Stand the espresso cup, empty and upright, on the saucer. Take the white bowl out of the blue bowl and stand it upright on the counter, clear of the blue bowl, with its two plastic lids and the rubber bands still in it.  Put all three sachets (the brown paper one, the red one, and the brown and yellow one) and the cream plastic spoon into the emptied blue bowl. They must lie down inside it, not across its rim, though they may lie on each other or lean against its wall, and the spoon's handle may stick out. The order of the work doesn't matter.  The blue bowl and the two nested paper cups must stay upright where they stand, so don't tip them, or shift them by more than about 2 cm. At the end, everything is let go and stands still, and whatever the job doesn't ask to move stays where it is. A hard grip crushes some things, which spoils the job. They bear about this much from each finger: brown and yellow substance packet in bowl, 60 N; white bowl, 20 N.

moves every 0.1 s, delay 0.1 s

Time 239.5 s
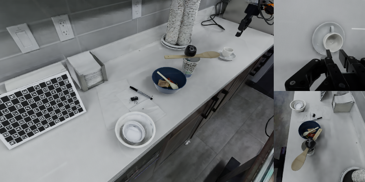C547 R662608468484598485427478435024e659527360

R499498503
R499498501
hold
hold
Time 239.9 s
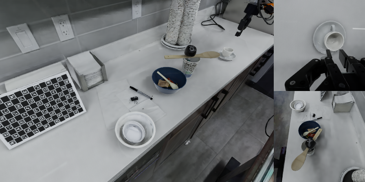C547 R662608469484598486427479435024e659528360

hold
hold
hold
hold
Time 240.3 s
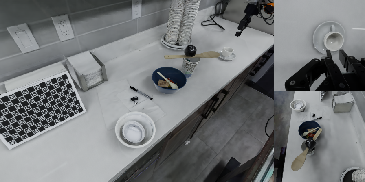C547 R662608469484598486427479435024e659528360

hold
hold
hold
hold
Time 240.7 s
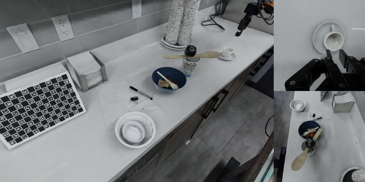C547 R662608469484598486427478435024e659528360

hold
hold
hold
hold
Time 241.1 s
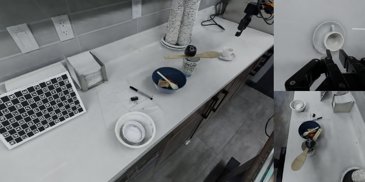C547 R662608469484598486427478435024e659528360

done
